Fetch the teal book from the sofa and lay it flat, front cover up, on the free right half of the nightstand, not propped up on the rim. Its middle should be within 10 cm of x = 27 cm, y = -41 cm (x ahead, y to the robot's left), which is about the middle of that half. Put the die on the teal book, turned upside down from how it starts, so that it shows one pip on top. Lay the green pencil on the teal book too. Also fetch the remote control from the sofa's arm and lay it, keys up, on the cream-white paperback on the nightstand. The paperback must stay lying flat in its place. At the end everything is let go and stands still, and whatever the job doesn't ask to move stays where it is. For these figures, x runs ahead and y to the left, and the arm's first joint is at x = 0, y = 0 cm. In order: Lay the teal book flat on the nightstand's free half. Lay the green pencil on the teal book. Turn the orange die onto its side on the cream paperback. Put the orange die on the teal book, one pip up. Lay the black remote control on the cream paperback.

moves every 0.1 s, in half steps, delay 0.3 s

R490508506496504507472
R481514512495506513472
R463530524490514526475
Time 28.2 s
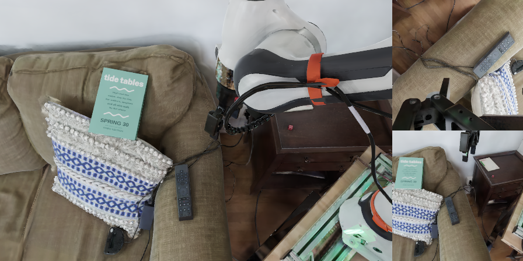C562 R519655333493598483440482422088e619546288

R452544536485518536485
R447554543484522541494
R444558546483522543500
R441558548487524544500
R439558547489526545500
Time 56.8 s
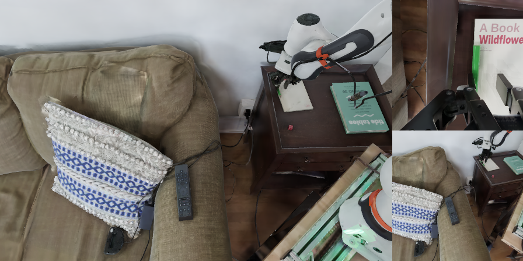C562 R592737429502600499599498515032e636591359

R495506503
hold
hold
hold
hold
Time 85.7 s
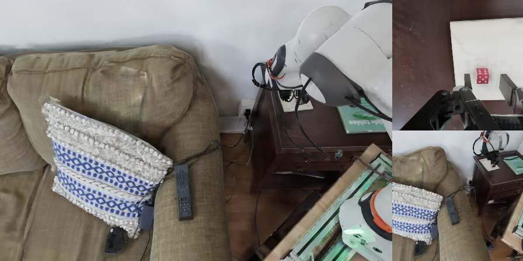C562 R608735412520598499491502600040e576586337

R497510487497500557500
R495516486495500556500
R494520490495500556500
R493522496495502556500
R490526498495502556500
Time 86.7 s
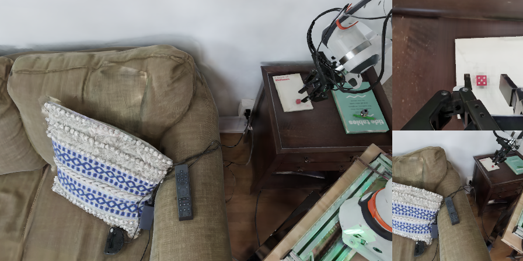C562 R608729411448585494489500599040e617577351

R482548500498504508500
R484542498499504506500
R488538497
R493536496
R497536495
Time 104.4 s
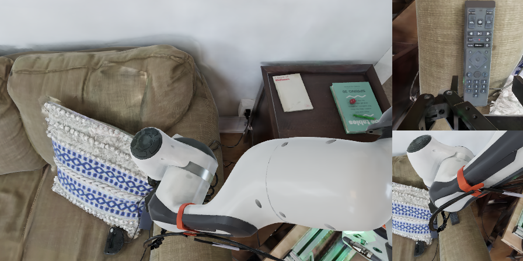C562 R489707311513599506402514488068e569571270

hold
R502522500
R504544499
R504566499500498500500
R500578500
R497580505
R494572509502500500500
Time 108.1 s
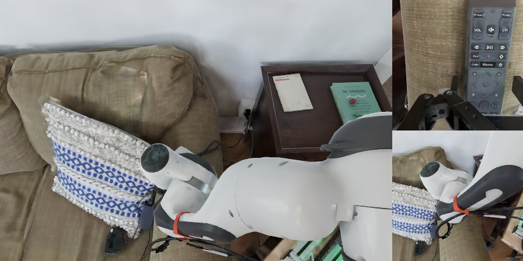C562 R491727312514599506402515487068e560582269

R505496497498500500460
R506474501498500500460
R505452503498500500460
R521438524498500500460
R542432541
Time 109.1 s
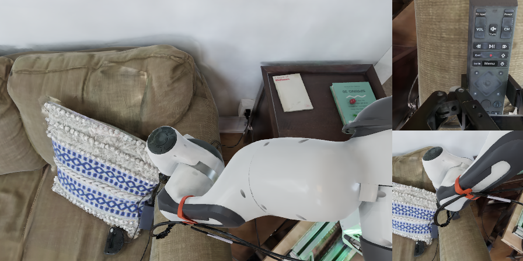C562 R496717318512599503401512489047e565574273

R571490574
R566488575501496502490
R564488575501496504490
R562488575501496504490
R560488574501496504490
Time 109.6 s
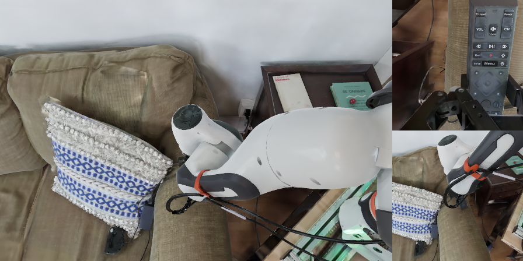C562 R510716329513599501402513489047e569569278

R560488574501496504490
R560488574502496507490e528476548
R560488574502498507490e526478547
R560488574501498506490
R561488572
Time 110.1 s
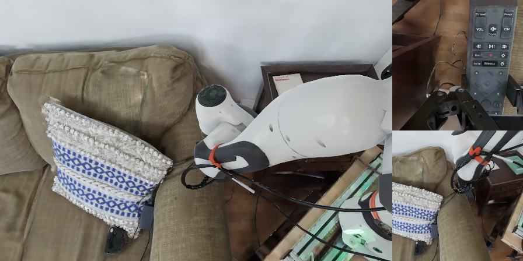C562 R524716343512599500402512487047e572566287

R557490571
R557490573501496504490
R558492576501496504490
R556492575
R558492577
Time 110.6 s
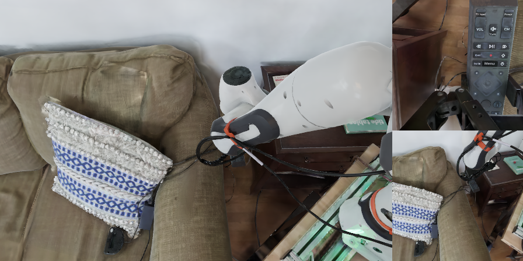C562 R537715356510599498401510487047e576563295

R558492577503498505490
R558492577503498505490
R559492580501498506490
R559492582
R557492581
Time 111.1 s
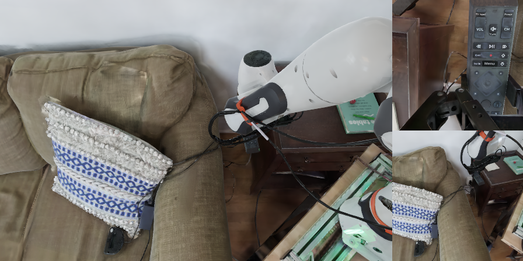C562 R550715368509600497401509486047e579562302

R555492581
R552492582501500504490
R552492584e515508549
R553494589
R555496587499498504490
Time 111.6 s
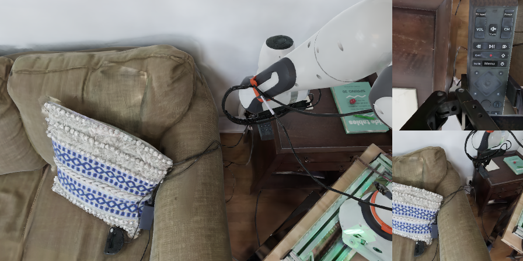C562 R563715380507600496401506485047e582562310

R554498585
R556500585
R555504587498498500490
R555508587
R557510590496498499490
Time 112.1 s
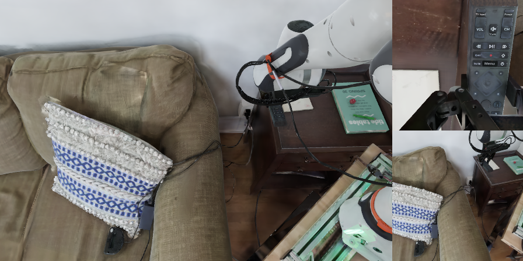C562 R576713393504600495401503485047e586563318

R559512590
R559512590
R561516591498498500490
R559520590
R559522590496498499490
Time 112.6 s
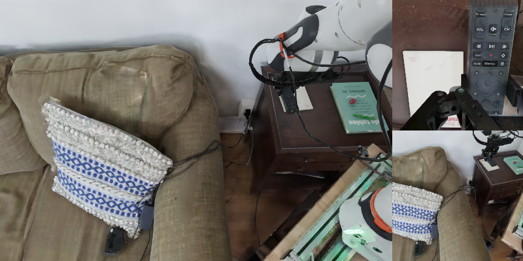C562 R588712405502600494401501485047e589565325

R554542585
R550558582
R544572576497498497490
R531586561
R517590547
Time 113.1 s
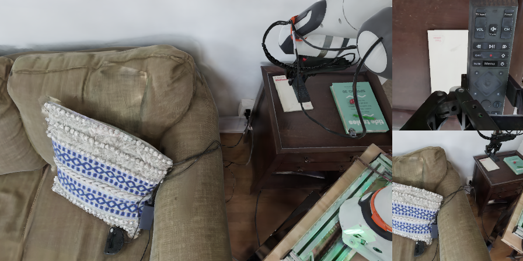C562 R599713416501600493401500485047e591570333

R508588537e492574558
R503578532e495566548
R503566532
R505546532
R503540530
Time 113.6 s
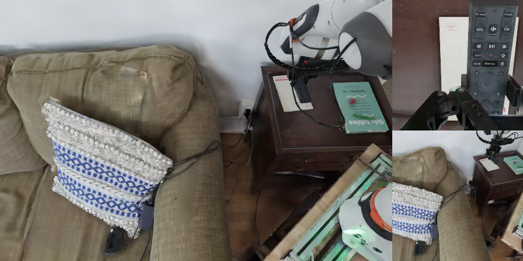C562 R604726422501600490401499485047e591580343

R502536527
R500536525
R503538523
R503538523
R503540523
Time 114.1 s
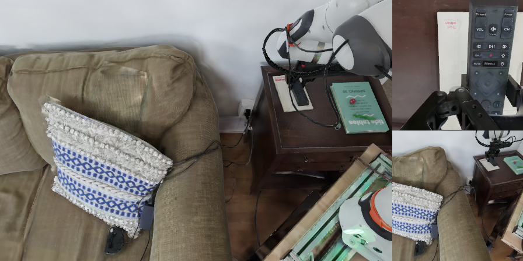C562 R605731423501599490401499485047e591584347

R503534523
R503528523
R503524523
R503520523
R502518517
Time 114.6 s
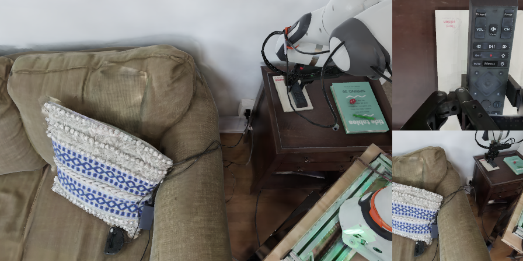C562 R605735423501599490401499485047e591587348

R502514511
R501508506
hold
hold
hold
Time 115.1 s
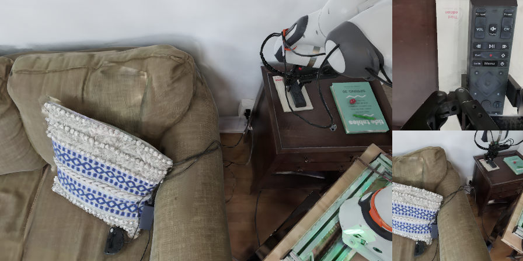C562 R605737426502600491401501484047e590589350

hold
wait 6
R501500496500500502521
R500500498500500502521
R501500496500500502521
R500498498500500500514
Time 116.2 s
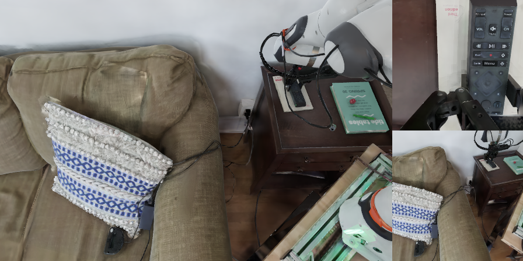C562 R605737426502600492401501484047e590589350

R500466500500500500505
R498438500
R500404490501500488500
R501376478500498473500
R500366455497500460500
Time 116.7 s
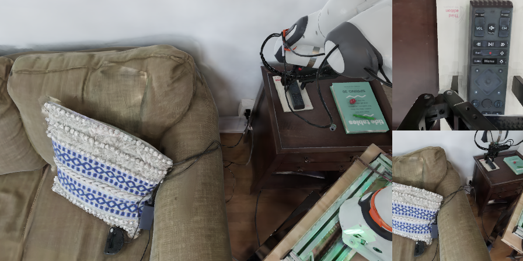C562 R605737427502600492401500484068e589588348

R496370437497502452500
R499392436498504456500
R506414440497504460500
R515442452496506472500
R520462466496506483500
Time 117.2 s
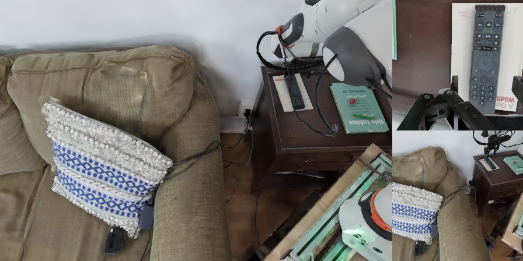C562 R604718426521598495404520482068e583581339

R522472476496506489500
R523476481498504493500
R519476482498504493500
R512476482498504493500
R506478483497504495500
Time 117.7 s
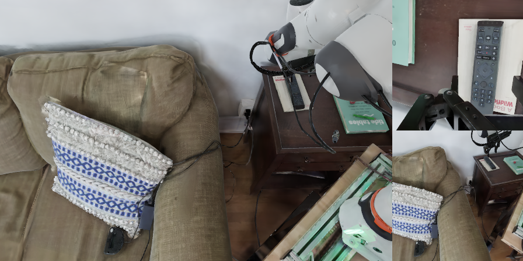C562 R604714422530595495406529483068e578579332

R497484487
R496490491
R499496496
hold
hold
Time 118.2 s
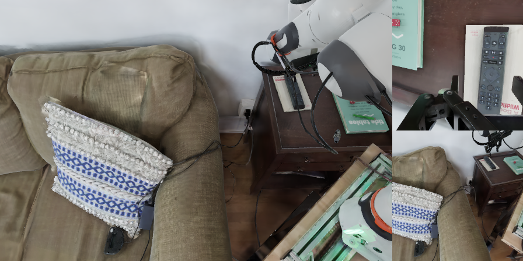C562 R606711420533594493406531484068e578578330

R501502502
R501502504
R499502504
R499502504
R499502504
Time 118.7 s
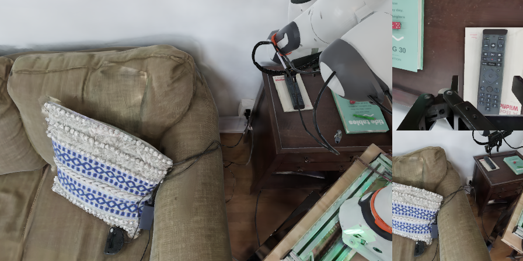C562 R606711419533594493406531484068e578577330

R499502504
R499502504
R499502504
R501502504
R499502504
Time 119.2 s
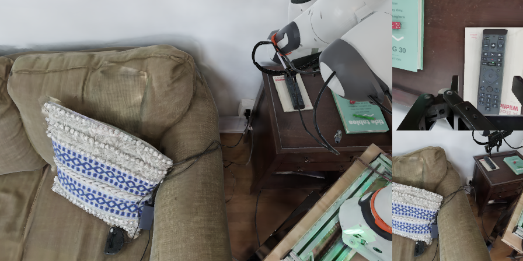C562 R606711419533594493406531484068e578577330

R499502504
R501502504
R501502504
R501502504
R501502504
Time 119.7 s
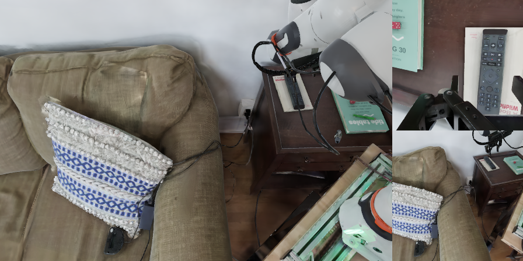C562 R606710419533594493406531484068e578577330

R501502502
R501504502
done
